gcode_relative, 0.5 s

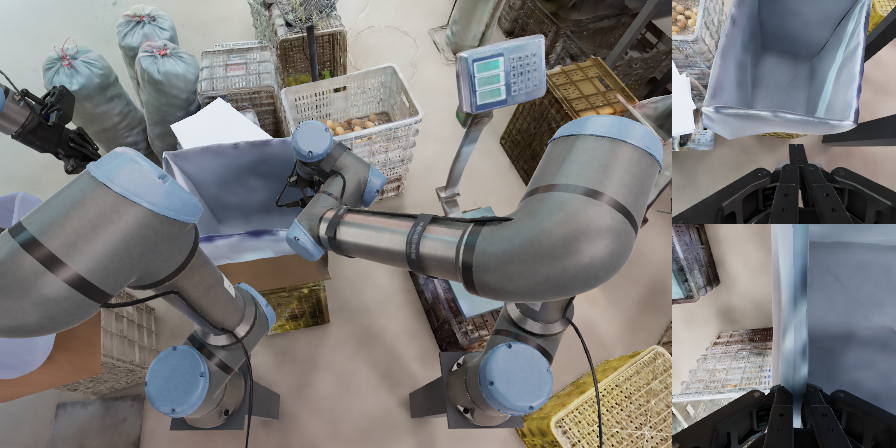R 482 74 889, 30 6 -95, -18 98 0, 5. L 426 510 1053, 1 -45 -89, -94 -30 14, 1. Camera -81 3 1733, 47 1 -88, -1 -100 -2

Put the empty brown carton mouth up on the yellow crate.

T1 G91 G1 X0.1 Y0.2 Z-4.3 A0.0 B0.0 C0.0 S0.1
